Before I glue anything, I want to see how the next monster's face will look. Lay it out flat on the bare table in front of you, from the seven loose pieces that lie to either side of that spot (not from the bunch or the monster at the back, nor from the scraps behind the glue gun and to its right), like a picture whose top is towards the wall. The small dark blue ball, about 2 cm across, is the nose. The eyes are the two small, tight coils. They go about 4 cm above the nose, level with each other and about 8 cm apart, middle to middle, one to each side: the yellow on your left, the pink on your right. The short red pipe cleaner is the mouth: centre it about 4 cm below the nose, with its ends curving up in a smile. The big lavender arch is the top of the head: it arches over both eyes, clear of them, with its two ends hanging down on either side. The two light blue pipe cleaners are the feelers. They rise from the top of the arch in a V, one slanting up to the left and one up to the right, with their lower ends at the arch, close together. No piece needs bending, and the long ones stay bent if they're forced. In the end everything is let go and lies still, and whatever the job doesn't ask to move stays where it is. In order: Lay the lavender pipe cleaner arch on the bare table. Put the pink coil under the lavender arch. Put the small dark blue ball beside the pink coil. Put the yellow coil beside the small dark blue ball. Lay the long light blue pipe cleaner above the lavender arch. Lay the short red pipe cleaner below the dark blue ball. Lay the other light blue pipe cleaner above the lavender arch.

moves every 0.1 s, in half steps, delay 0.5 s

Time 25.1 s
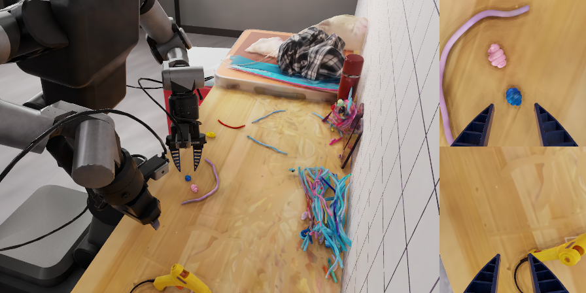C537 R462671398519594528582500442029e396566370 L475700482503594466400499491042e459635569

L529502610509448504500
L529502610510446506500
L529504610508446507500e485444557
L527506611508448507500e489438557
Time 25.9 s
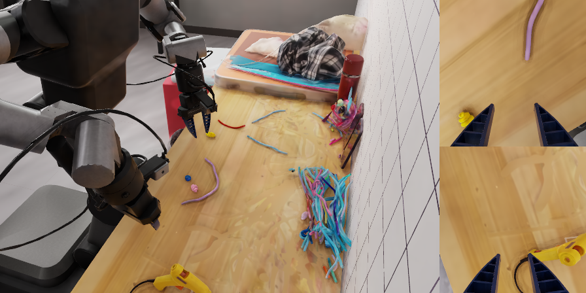C537 R462671398519594528582500442029e396566370 L485693519515597482425499434042e452622592

L502504515501494502500e516480507
L504500507
hold
hold
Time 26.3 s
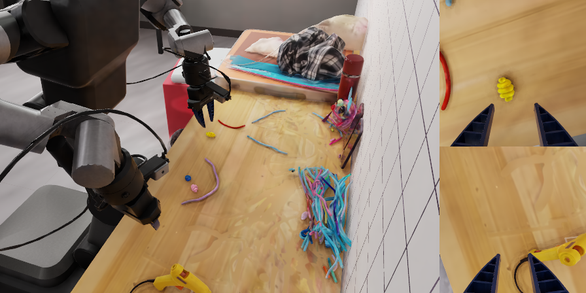C537 R462671398519594528582500442029e396566370 L489694536515598490447499415042e450613600

hold
hold
L501516497502490499500
L502530492502478499500
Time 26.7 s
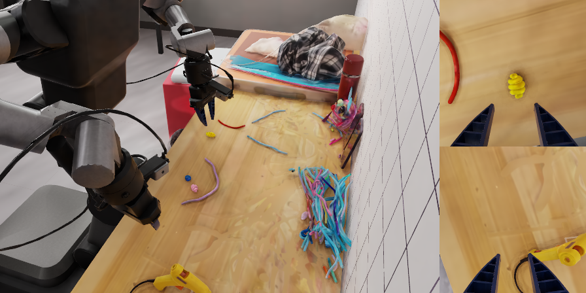C537 R462671398519594528582500442029e396566370 L490695539515598491451499413042e451611601

L499546487498478501500
L505554488498484501500e499534475
L503548494501490502500e505524481
L506536494
L504522495
L501512497
L500506496
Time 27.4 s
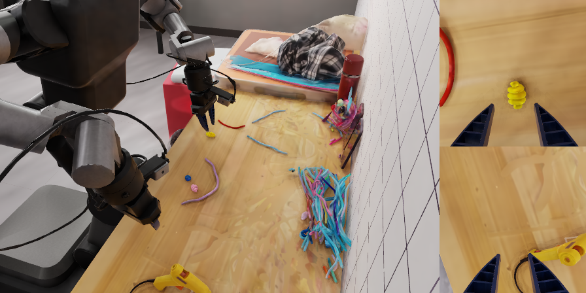C537 R462671398519594528582500442029e396566370 L491702538516598493462500408042e450616598

L500502496
hold
hold
hold
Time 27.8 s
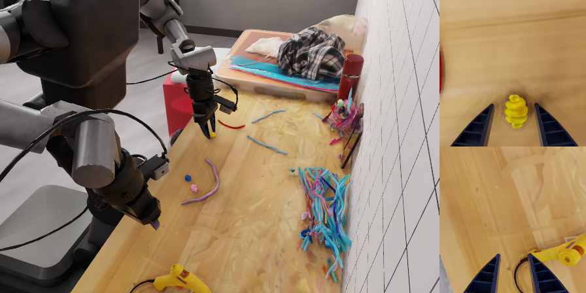C537 R462671398519594528582500442029e396566370 L492708538516599494465500406042e450619595

L499500498500500500494
L500500500500500500494
L500500500500500500488
L500500500500500500488
L500500500500500500488
L500500500500500500488
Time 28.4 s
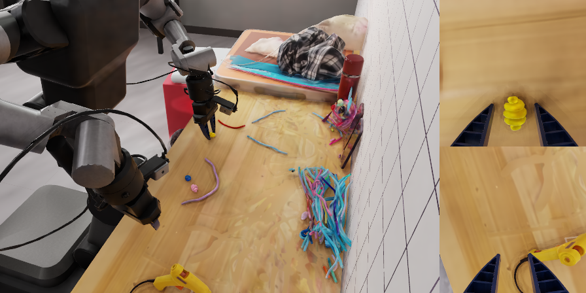C537 R462671398519594528582500442029e396566370 L492709538516599494465500406041e450620595

L500500500500500500488
L500500500500500500488
L500500500500500500494
L500500500500500500494
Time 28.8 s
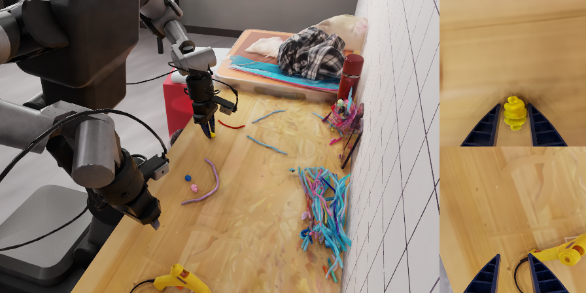C537 R462671398519594528582500442029e396566370 L492709538516599494465500406026e450620595

L500500500500500500494
L500500500500500500504
hold
hold
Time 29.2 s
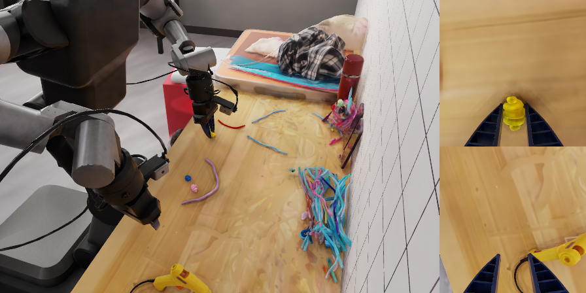C537 R462671398519594528582500442029e396566370 L492709538516599494465500406022e450620595

L500490500
L500478500
L500456493500504500500
L501440486500508500500
L502440448499522498500
L499450418499536498500
L495468392497544499500e575518445
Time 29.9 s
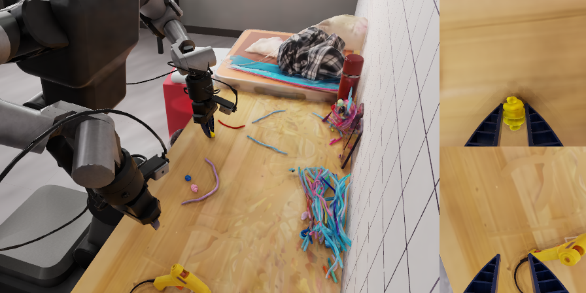C537 R462671398519594528582500442029e396566370 L492707537516599494464500407022e451619595

L494482390499546498500e579518433
L496494389501548497500
L492500387500546500500
L493508388500544500500
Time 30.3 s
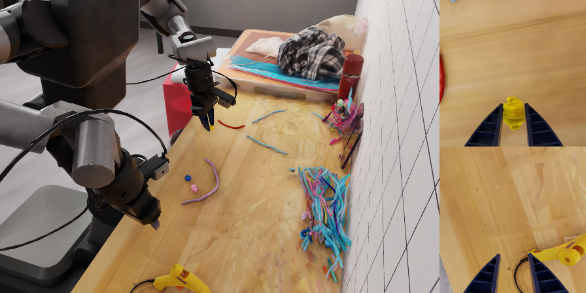C537 R462671398519594528582500442029e396566370 L491697531515599493454500411022e456618594

L495516392500546500500e559504410
L494532413500536500500e548498426
L500542436499528498500
L497546467500516500500
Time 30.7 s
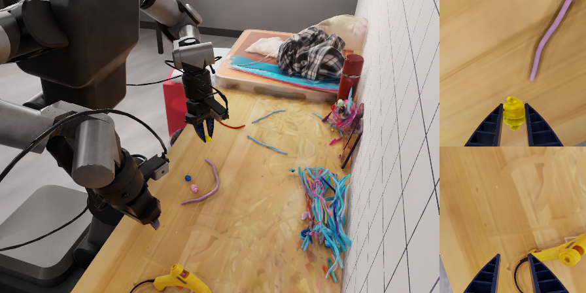C537 R462671398519594528582500442029e396566370 L489694508512599488428500431022e469623580

L499544487
L502534499e515490489
L498526501e519484493
L505512504
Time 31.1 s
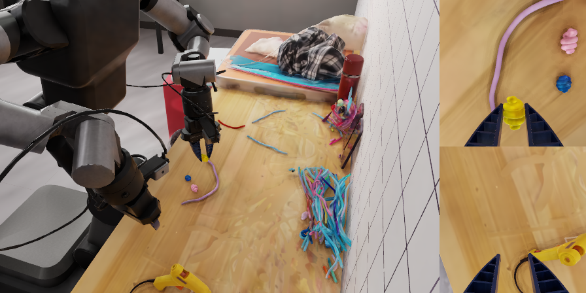C537 R462671398519594528582500442029e396566370 L488699489508598484411500454022e479625564

L503508505
L502504503
L502502503e508492498
L502502503e508492498
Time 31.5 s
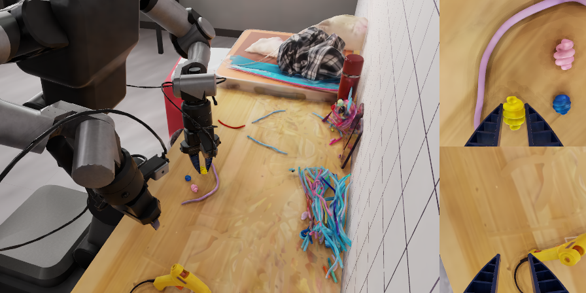C537 R462671398519594528582500442029e396566370 L487706485507598483409499459022e480626560

L505500504
L502502503
L502502503
hold
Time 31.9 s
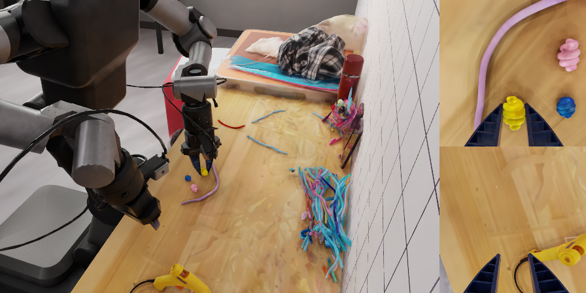C537 R462671398519594528582500442029e396566370 L487708485507598484409499459022e481624560

hold
hold
hold
L500500500500500500514
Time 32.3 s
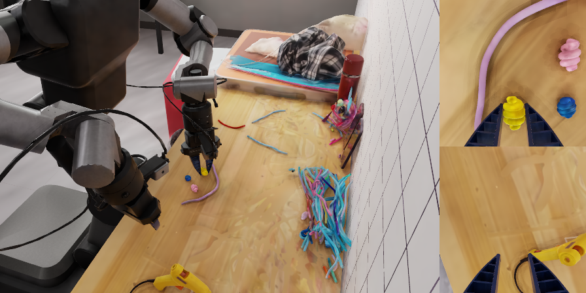C537 R462671398519594528582500442029e396566370 L488708485507598484409500459022e482624559

L500498500500500500511
L498488501500500500507
L498478504e519478501
L499464505e526468506
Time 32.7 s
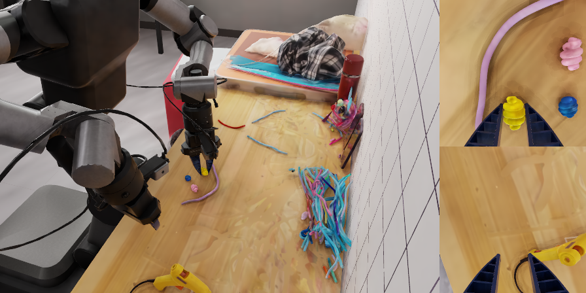C537 R462671398519594528582500442029e396566370 L488708486507598484409500459022e482624560

L500452507
L512444516499496498500
L525440527498492497500
L559456549495482496500e516444555
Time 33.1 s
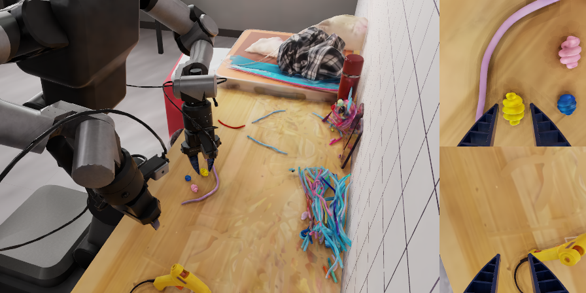C537 R462671398519594528582500442029e396566370 L487706486507598484409499458032e483623560

L583472563493476495500e506440570
L600486576494472494500
L596496574493470495500
L597502576494470494500
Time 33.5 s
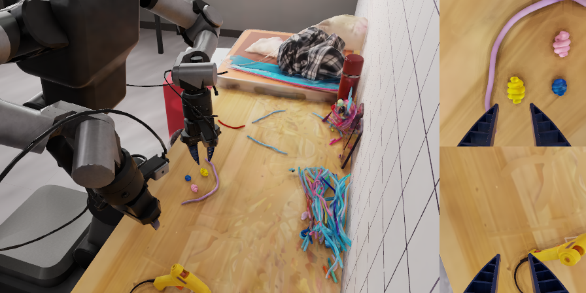C537 R462671398519594528582500442029e396566370 L488697489507598484410500457032e487616564

L595504577494470494500
L594508575493470492500
L594512575493470492500e477502527
L577516562497476495500e481512515
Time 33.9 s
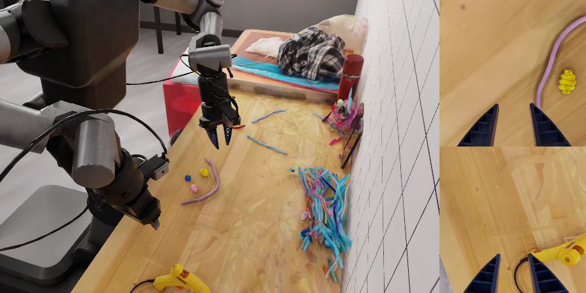C537 R462671398519594528582500442029e396566370 L505692501514597481419500442032e487606576

L561520550498478497500
L537516527496486498500
L522512518497492499500
L507506508
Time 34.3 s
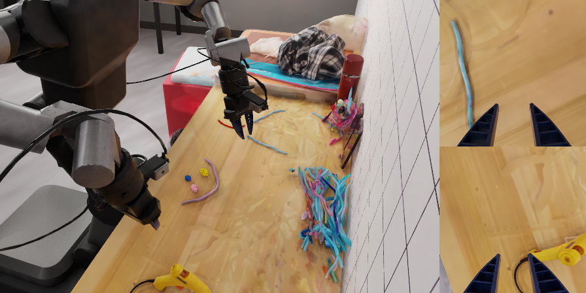C537 R462671398519594528582500442029e396566370 L525692516523595479433500426032e484602584

hold
L498502497
L498502497
L498500497
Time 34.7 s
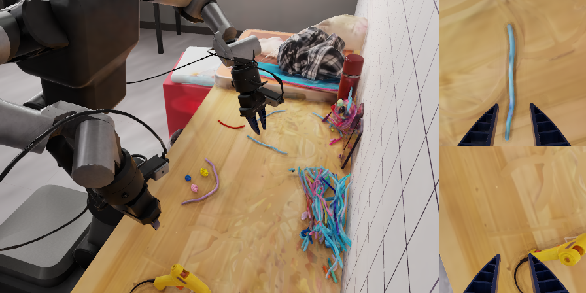C537 R462671398519594528582500442029e396566370 L536695525528594481443500418032e481603586

hold
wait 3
L502516496500500500494
L506530494500500500494
L509546492500500500494
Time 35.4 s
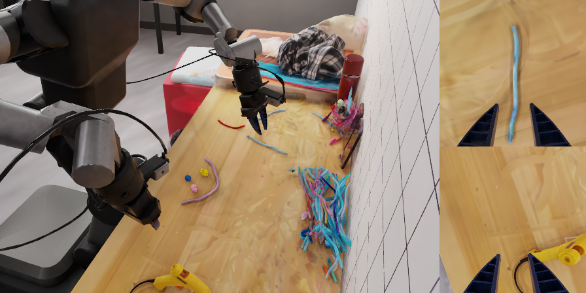C537 R462671398519594528582500442029e396566370 L537696525528594481444500417032e481604586

L513554490
L511546491
L510532494
L510518497
L506510499
L506502499
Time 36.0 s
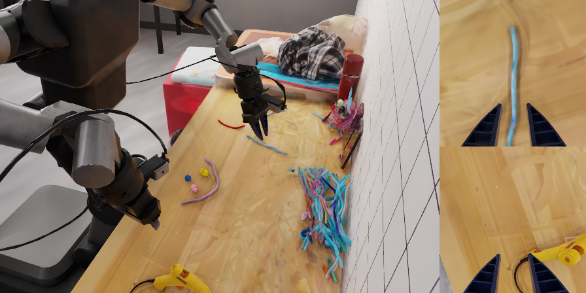C537 R462671398519594528582500442029e396566370 L538702524528594480444500417025e482607583

hold
hold
hold
hold
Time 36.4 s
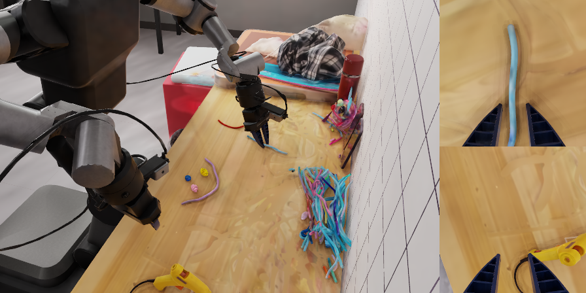C537 R462671398519594528582500442029e396566370 L540709523528594481444500417024e482611579

L500500500500500500476
L500500500500500500476
L500500500500500500488
hold
hold
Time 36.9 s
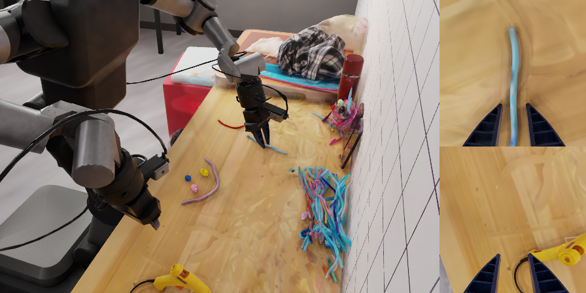C537 R462671398519594528582500442029e396566370 L540709523528594481444500417024e482611579

hold
hold
hold
hold
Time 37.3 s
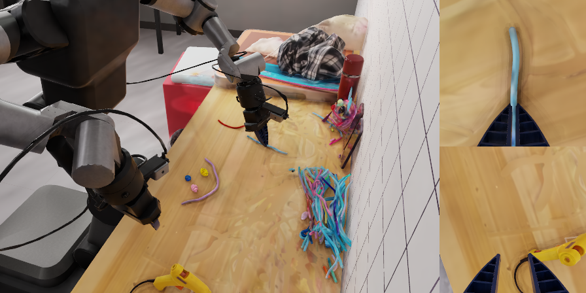C537 R462671398519594528582500442029e396566370 L540709523528594481444500417003e482611579

hold
L500488500
L500476500
L497452488
L494436473
L480440433496504500498
L468452405495506503498
L458470383493508504498
L458480379492508502498e507544440
L455492383493508504498e502550432
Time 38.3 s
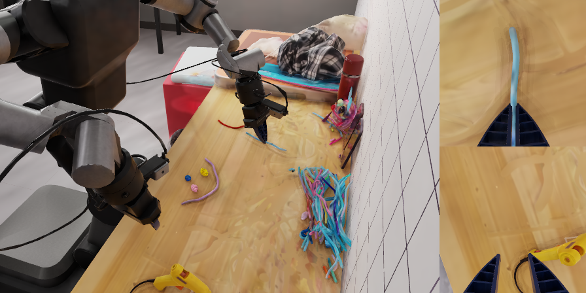C537 R462671398519594528582500442029e396566370 L539703521527594481444499417003e483609579

L454496381493506504498
L458498383496504505498
L456500380494506506498
L458508383493506504498
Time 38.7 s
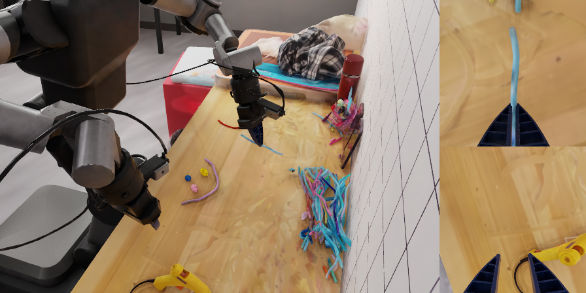C537 R462671398519594528582500442029e396566370 L532695502525594477441496419003e486610573

L457516386495506503498
L463526404495506503498
L469534419495506503498e477524428
L484542456e476522451
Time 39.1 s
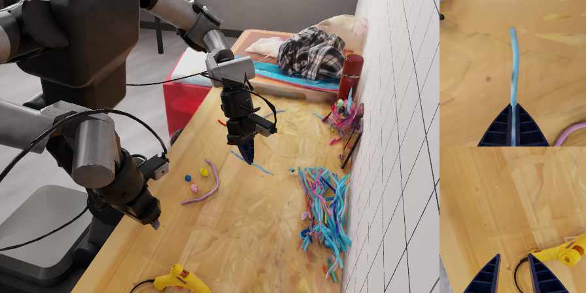C537 R462671398519594528582500442029e396566370 L523694478520594472438490422003e487618558

L489544476
L499536498
L497528499
L501516502
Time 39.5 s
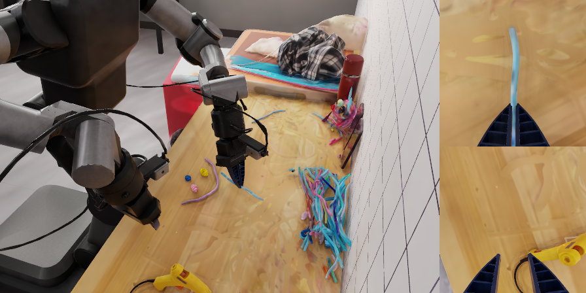C537 R462671398519594528582500442029e396566370 L515698456517593467435485426003e486622542

L499512503
L499506503
hold
hold
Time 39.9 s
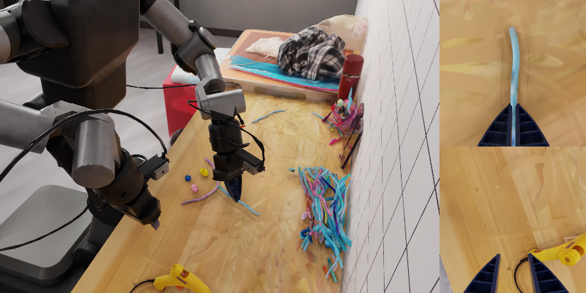C537 R462671398519594528582500442029e396566370 L513706451516593466434484426003e482626535

hold
L500500500500500500522
L500500500500500500522
L498490504500500500516
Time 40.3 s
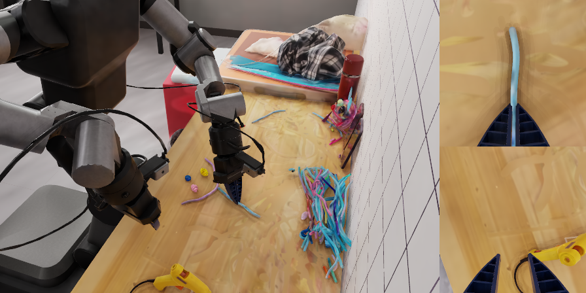C537 R462671398519594528582500442029e396566370 L513707452516593466434484426003e482626535

L495480507
L497466515
L498456520
L495450535
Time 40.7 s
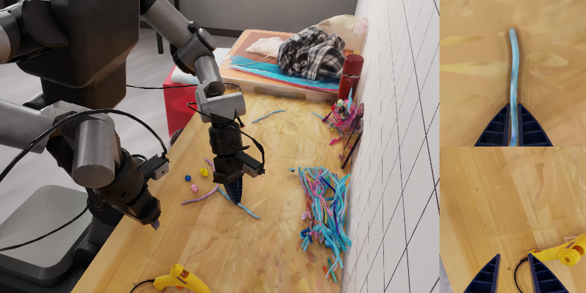C537 R462671398519594528582500442029e396566370 L513707452516593466434484426015e482626535

L493450552502496499500
L494464586503494498500
L494476605503492498500
L495490623505490497500
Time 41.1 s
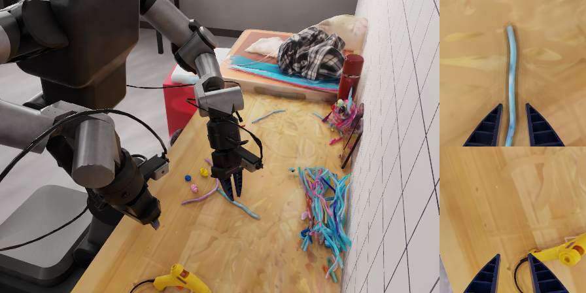C537 R462671398519594528582500442029e396566370 L511702453516593466434484426024e483625539

L494494621505492497500
L493498624505490497500
L494500621505490497500
L494500621505490497500
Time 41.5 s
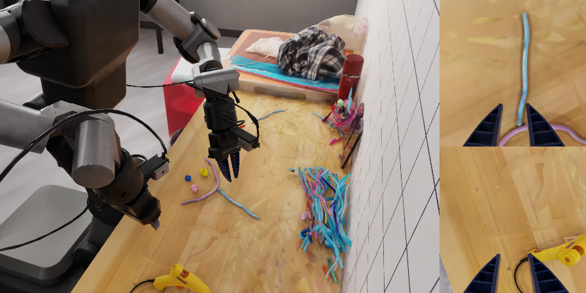C537 R462671398519594528582500442029e396566370 L510694466517593467436485425024e484623551

L497500622505490497500e446470591
L495502623505490497500e439468586
L492504622505490497500
L493506624505490497500
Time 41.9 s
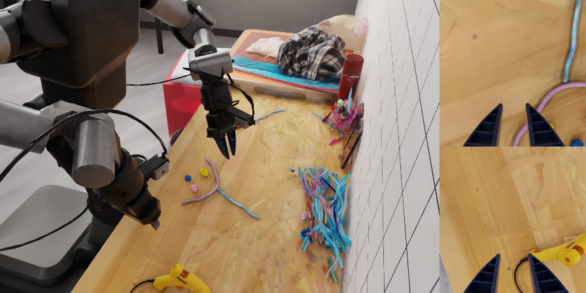C537 R462671398519594528582500442029e396566370 L508692490521593472440489420024e479620572

L493506624506490499500
L491508625508490498500e443440558
L493510624508492498500e443442549
L491514604506492499500
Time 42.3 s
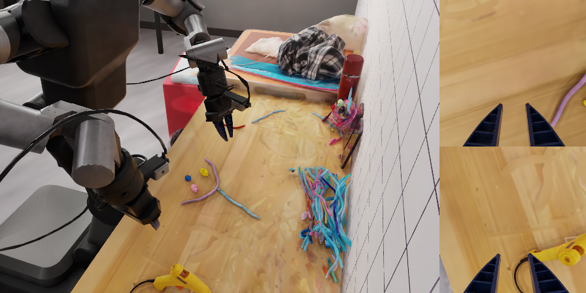C537 R462671398519594528582500442029e396566370 L507692513525594476445493416024e469613590

L495512588506492499500
L495508556
L500506539
L501502518
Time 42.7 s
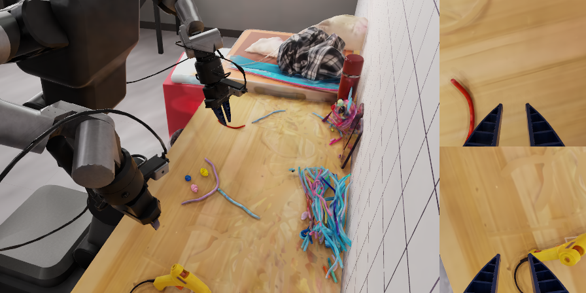C537 R462671398519594528582500442029e396566370 L506694537529594480450497413024e460600603

L501500509e492502502
hold
hold
hold
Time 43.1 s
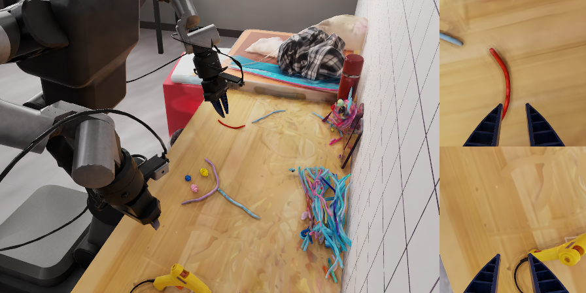C537 R462671398519594528582500442029e396566370 L505696552530594484454500411024e454592608

hold
L504514500500502500500
L508530498500506500500
L513544495
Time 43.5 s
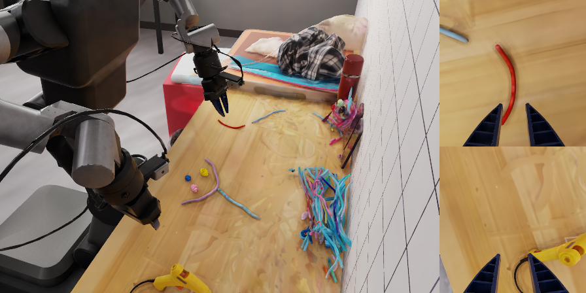C537 R462671398519594528582500442029e396566370 L505696553530594484454500411024e453592608

L516552491499504498500
L516544491
L512532493
L509518495
L505510497
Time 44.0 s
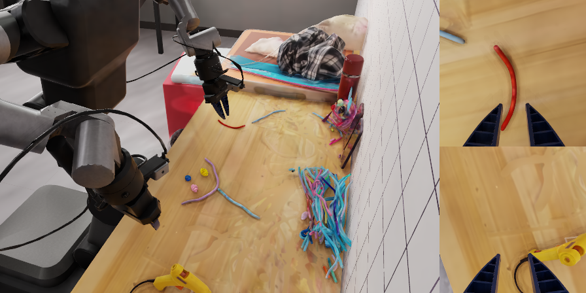C537 R462671398519594528582500442029e396566370 L506700553530594484452500413024e453595607

L503504498
hold
hold
hold
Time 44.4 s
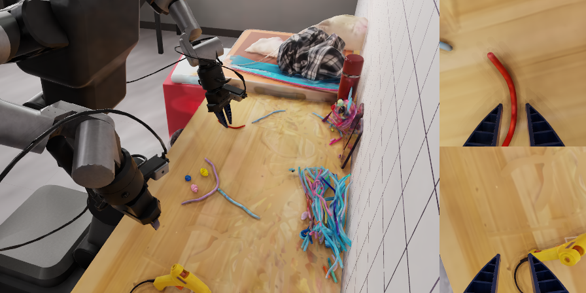C537 R462671398519594528582500442029e396566370 L508708552530594483450500413024e454603604

hold
L501500502500500500476
L501500502500500500476
L500500500500500500488
